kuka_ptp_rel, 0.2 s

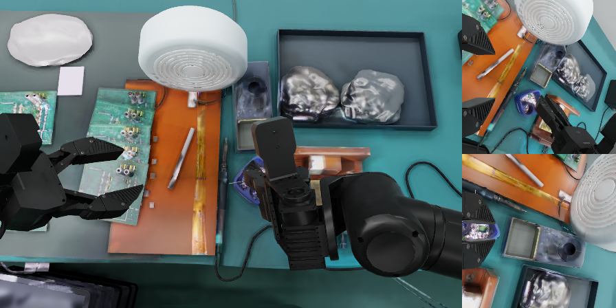R joints -67 -46 83 -120 -120 23 -69, 449 -63 82, 50 14 -86, 27 -96 0, 21. L joints -91 82 -83 -132 82 50 -14, 406 153 203, 34 -57 -75, -86 -51 0, 60. Camera 273 -3 753, 28 0 -96, 1 -100 1

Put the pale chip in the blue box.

R: PTP_REL {A1 -2.40, A2 -6.20, A3 -2.26, A4 -3.66, A5 -4.26, A6 2.87, A7 0.63}
R: GRIP(40.8)
L: GRIP(60.0)
